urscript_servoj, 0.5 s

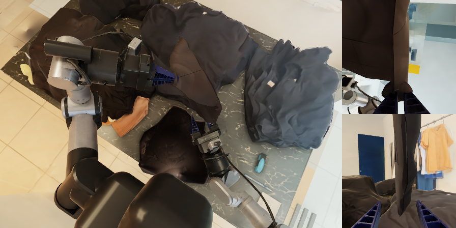R joints -45 -50 71 -110 105 37 63, 411 52 208, 54 77 34, 82 -57 0, 48. L joints -53 54 30 -116 101 90 -6, 376 144 475, 53 -81 -25, 22 -15 96, 9. Camera 141 11 981, 26 17 -95, 53 -85 0
servoj([-0.7782, -0.8779, 1.2332, -1.9160, 1.8246, 0.6428, 1.1022]) # right
rq_move(136) # right
servoj([-0.9301, 0.9484, 0.5320, -2.0254, 1.7686, 1.5633, -0.1025]) # left
rq_move(232) # left

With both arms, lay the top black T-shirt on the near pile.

servoj([-0.7967, -0.8409, 1.2255, -1.8800, 1.8103, 0.6245, 1.0885]) # right
rq_move(254) # right
rq_move(255) # left
